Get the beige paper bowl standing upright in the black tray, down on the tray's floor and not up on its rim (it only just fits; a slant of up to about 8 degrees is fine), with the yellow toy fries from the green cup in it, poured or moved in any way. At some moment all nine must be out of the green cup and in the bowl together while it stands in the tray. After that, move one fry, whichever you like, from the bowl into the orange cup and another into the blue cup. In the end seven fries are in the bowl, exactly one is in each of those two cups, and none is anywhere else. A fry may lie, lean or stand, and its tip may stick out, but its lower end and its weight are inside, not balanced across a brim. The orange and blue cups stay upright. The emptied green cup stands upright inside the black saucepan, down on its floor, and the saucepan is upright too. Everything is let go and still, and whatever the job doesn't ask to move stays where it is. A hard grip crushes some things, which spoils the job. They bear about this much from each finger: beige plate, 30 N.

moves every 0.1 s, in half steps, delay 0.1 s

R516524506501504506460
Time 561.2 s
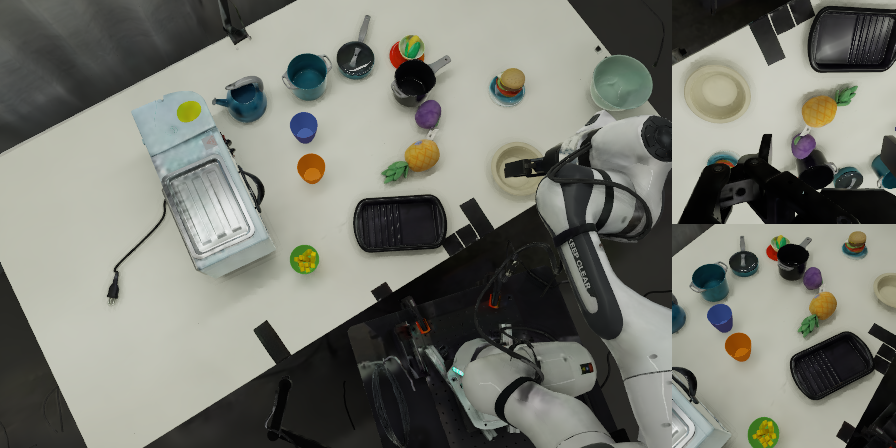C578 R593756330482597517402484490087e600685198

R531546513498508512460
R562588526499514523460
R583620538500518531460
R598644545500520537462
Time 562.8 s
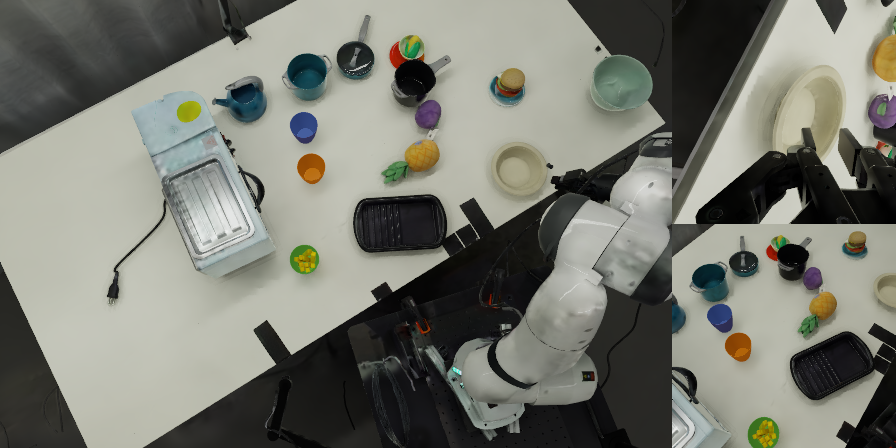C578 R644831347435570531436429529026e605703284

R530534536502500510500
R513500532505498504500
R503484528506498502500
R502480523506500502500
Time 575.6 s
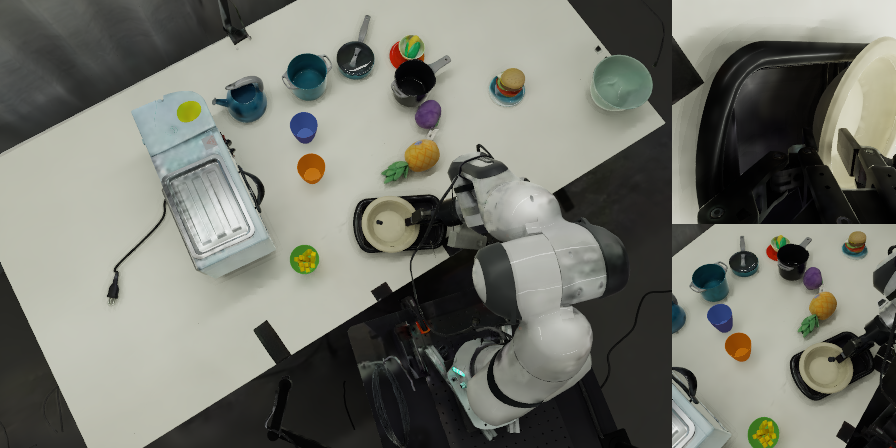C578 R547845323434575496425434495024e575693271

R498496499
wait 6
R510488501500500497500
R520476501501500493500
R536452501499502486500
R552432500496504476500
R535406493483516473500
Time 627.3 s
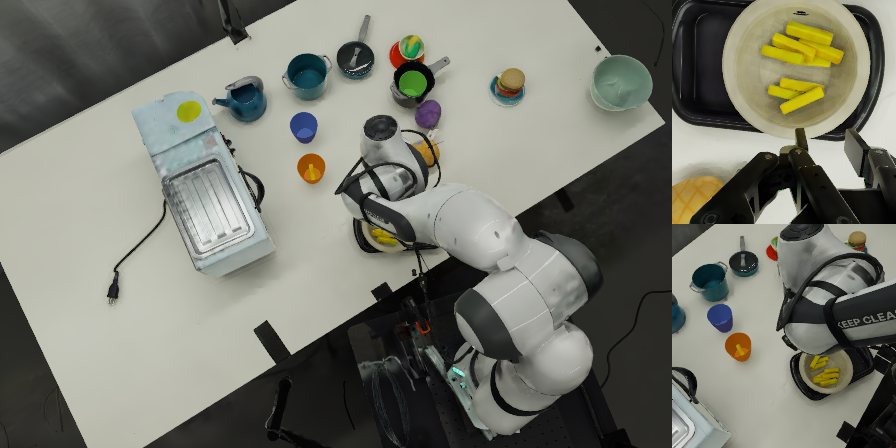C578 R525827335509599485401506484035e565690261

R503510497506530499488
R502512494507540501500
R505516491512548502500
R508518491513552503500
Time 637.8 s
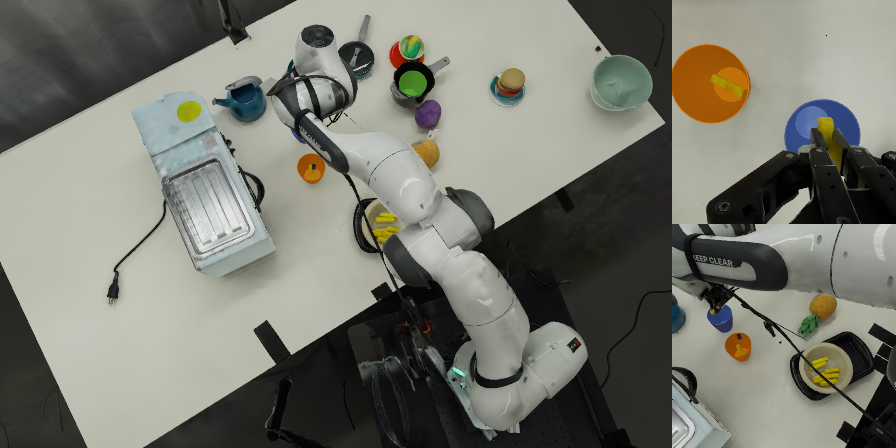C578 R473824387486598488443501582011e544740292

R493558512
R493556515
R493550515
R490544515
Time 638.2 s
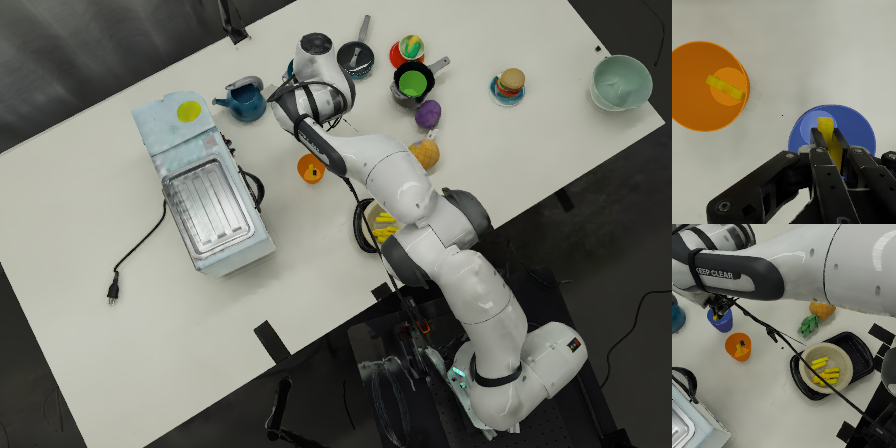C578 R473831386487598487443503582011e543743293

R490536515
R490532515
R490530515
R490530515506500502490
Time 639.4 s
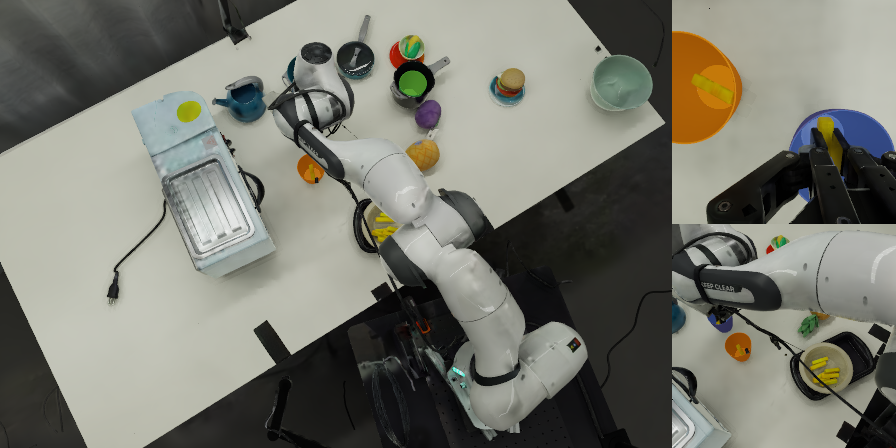C578 R473838386487598488443502582018e543746293

R491512514
R491512514
R493510512
R497506510
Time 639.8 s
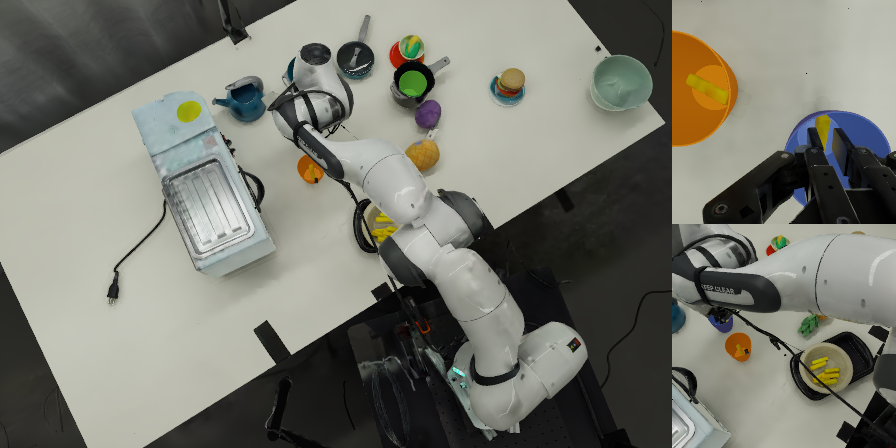C578 R472840387486598489443501582016e543748293

R499502507
R503498505
R505496504
R506496502
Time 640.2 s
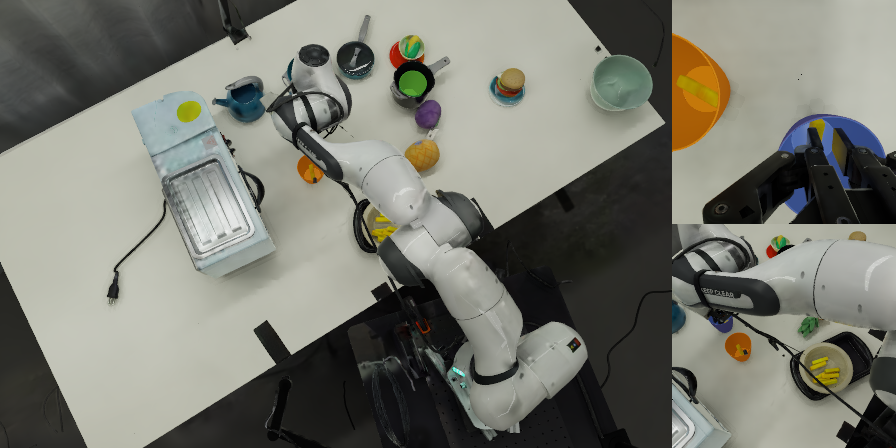C578 R471840388486599490442500582016e543750294

R506498499
R505500497
R504500495
R504500495
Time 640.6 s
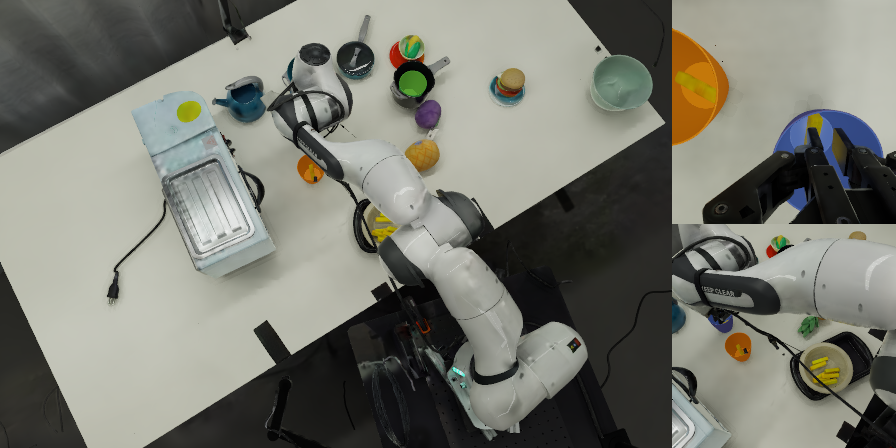C578 R472840389486599490443500582016e543750294

R502500494
R502500494
R502500494
R502500494
R501500496
R501498496
R500498497
R500496497
R500496497
R500496497
R500496497
R500496497
R500496497
R500496497
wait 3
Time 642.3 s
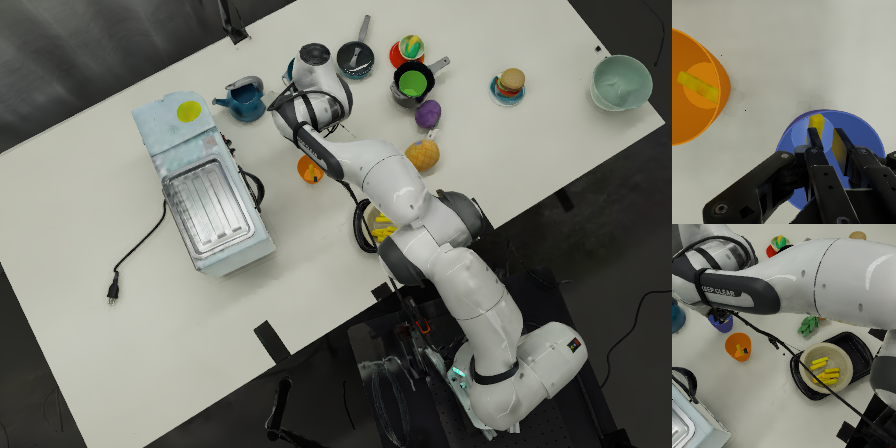C578 R472840388486599490442500582016e543749294

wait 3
R501484498
R500466500
R503430500
R504402498
R524386484503502497500
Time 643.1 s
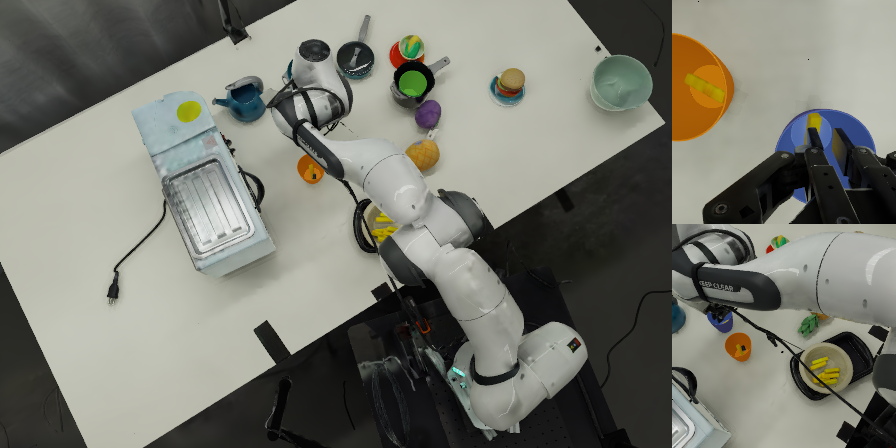C578 R472834388486598490442500582016e543746293

R544382469504502493500
R580388442507502485500
R608394418511500481500
R630402400514498480500
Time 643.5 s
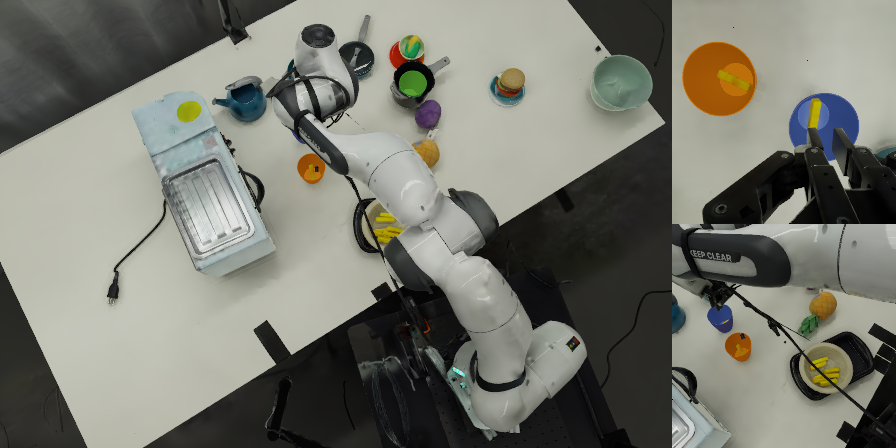C578 R477813386489599494443499582016e546726286

R649422375511500478500
R674468348501500477540
R692514330495502478540
R700548323490502481540
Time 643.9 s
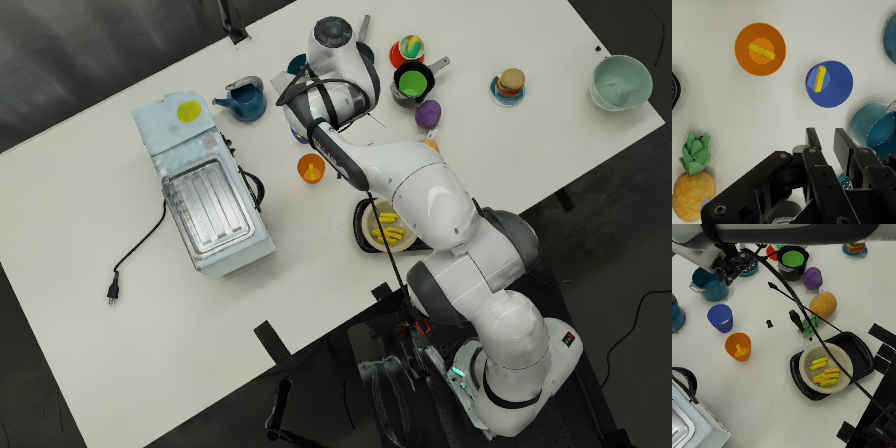C578 R489789379492600504442492581023e552704272

R699556322490502484540
R665550343492500488540
R624526377499498494540
R562500432508498499531
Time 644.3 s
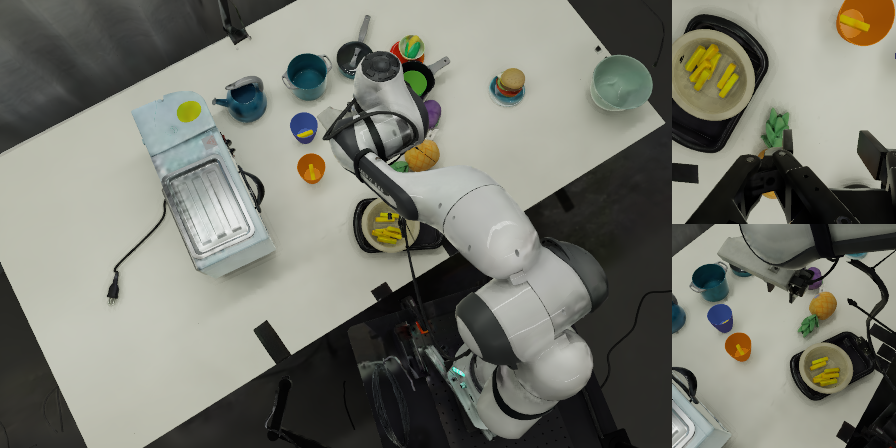C578 R520794354501600495444505582065e568688257

R521484475512498502522
R497482503513498500512
R490486521514498499500
R488490529514498496500
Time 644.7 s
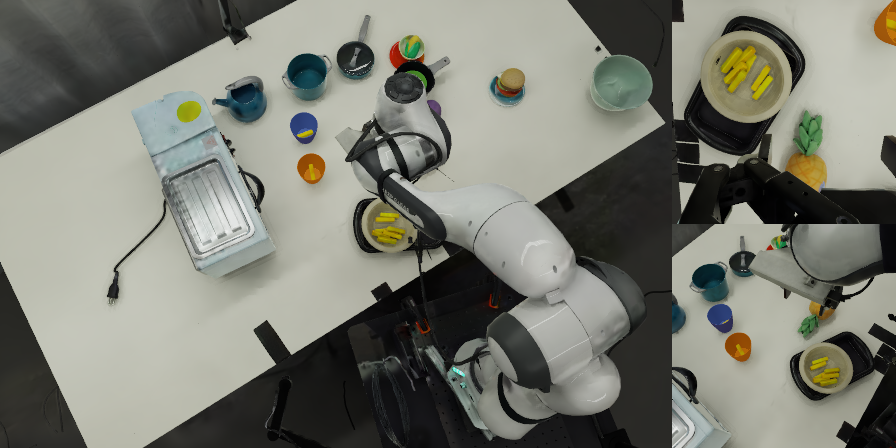C578 R524793347499600494443504582087e575684251

R490492534514500496500
R490492528510500498500
R493494520507502498500
R496496515
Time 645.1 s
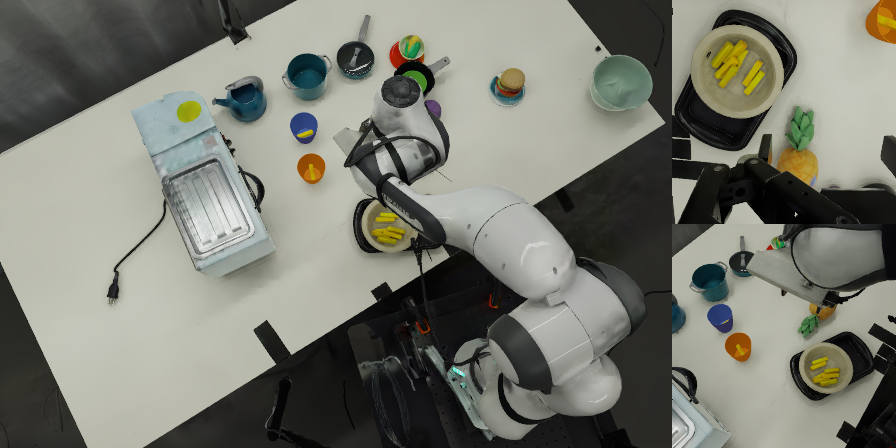C578 R523793349499600499442501582087e575684250

R498498512
R498498509
R498500506
R499502504
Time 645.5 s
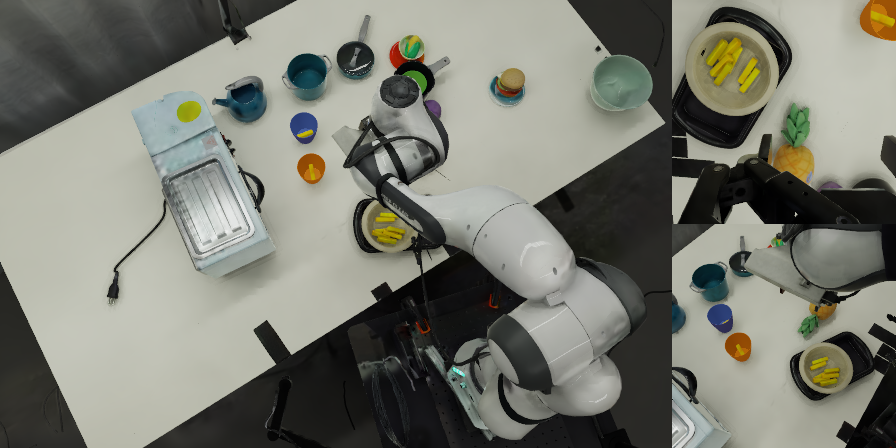C578 R522792351500600500443499582087e575684250

hold
hold
hold
hold
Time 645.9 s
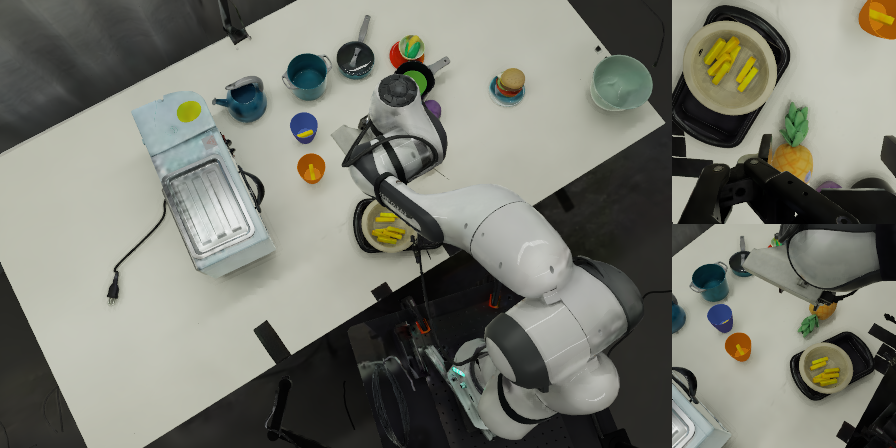C578 R522792351500600500443500582087e574684251

hold
R501498496
R501498496
R501498496
R501498496
R501498496
R501498496
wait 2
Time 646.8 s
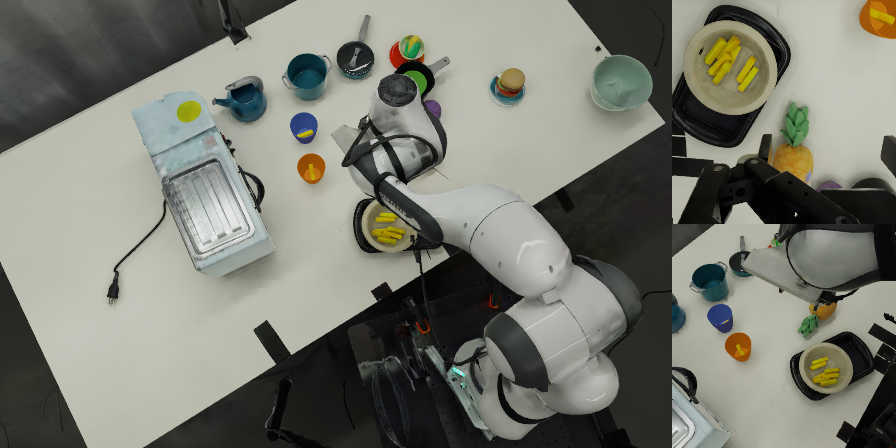C578 R522793351501600500443500582087e574684251

hold
hold
hold
hold
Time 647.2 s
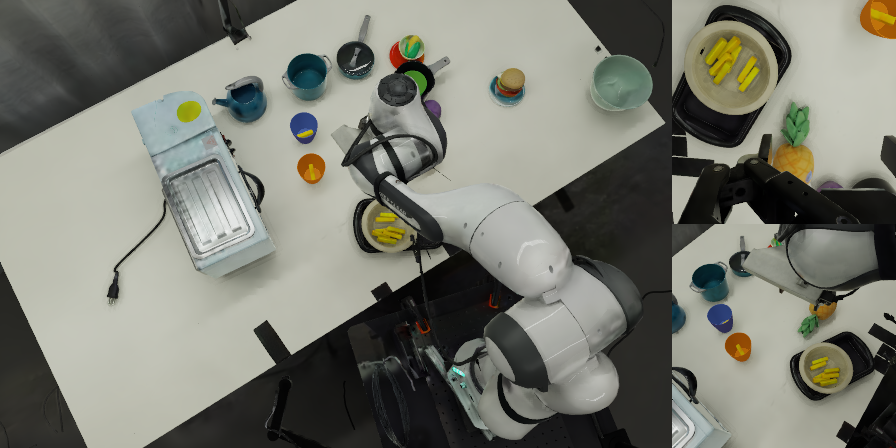C578 R522792351501600500443500582087e574684251

hold
hold
hold
hold
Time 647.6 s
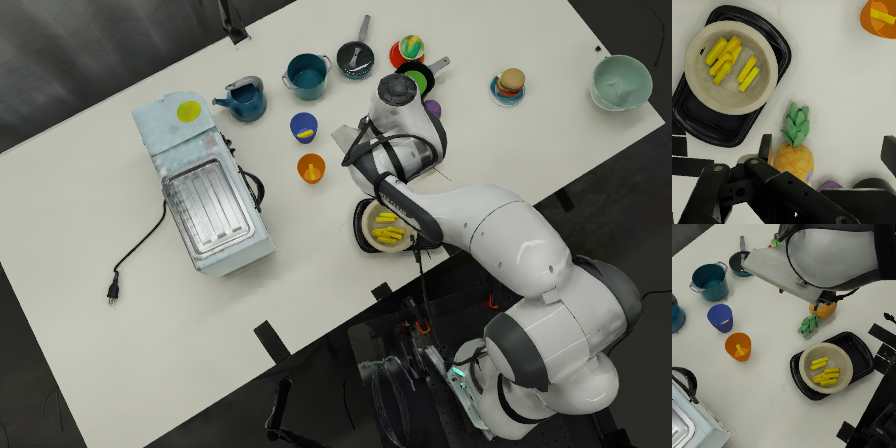C578 R522792351501600500443500582087e574684251

hold
hold
hold
hold
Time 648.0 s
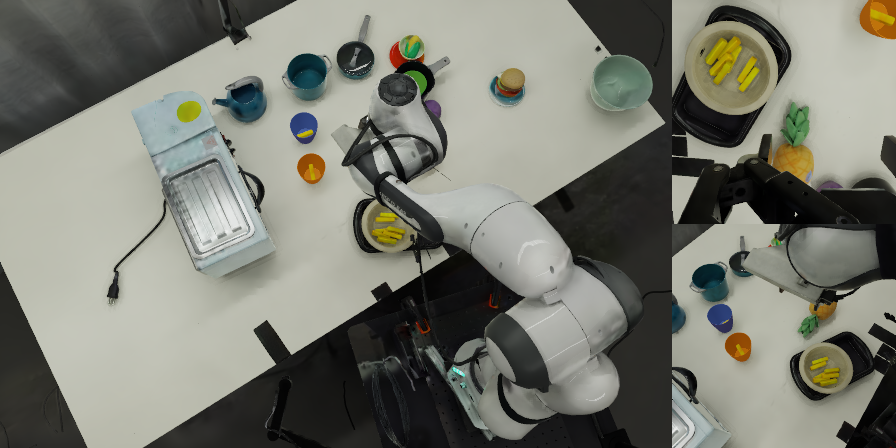C578 R522792351500600500443500582087e574684251

done
